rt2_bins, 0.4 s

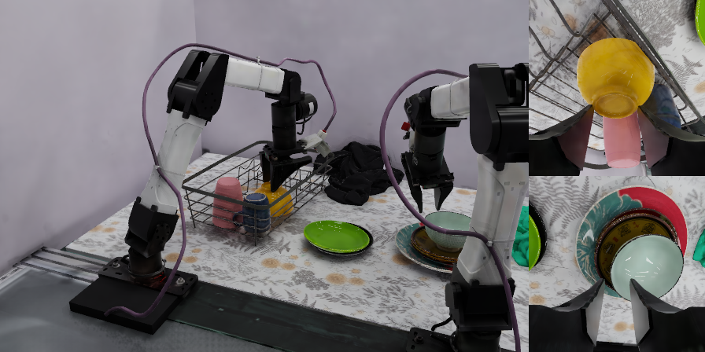R 318 -198 129, 46 0 -89, 32 -93 17, 32. L 351 170 107, 4 -4 -100, -76 -65 0, 54. Camera -684 -224 579, 86 35 -38, 37 -93 0

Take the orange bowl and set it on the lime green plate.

0 126 137 152 181 115 143 166 121 128 167 90 105 128 222
